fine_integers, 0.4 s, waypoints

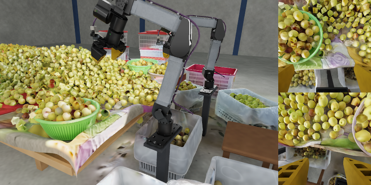R 265 -187 602, 27 24 -93, 18 -96 -20, 51. L 271 396 670, 47 0 -88, 0 -100 0, 93. Camera -302 1019 823, 51 -79 -34, -84 -54 0
26492,-18740,60199,-28779,-2146,-4308,5095,27089,39621,67041,-30482,-52,-7596,9300

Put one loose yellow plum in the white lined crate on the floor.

24465,-3291,55082,-28587,2730,-1879,4974,27089,39621,67042,-30482,-51,-7597,9300
